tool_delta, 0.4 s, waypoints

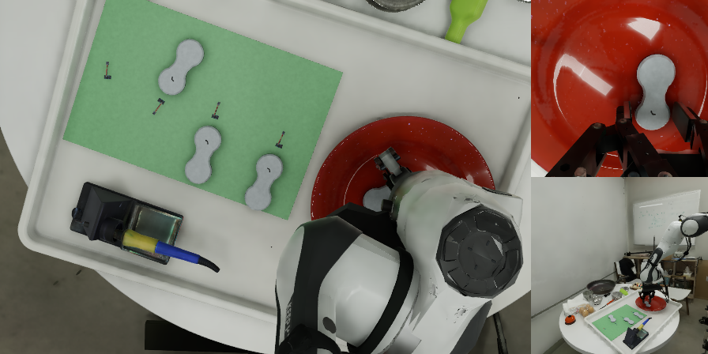R 158 832 -135, 0 100 0, -60 0 80, 46. Camera 855, -3 99 -15, 100 3 0

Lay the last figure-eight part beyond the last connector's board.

R502499498500501500499
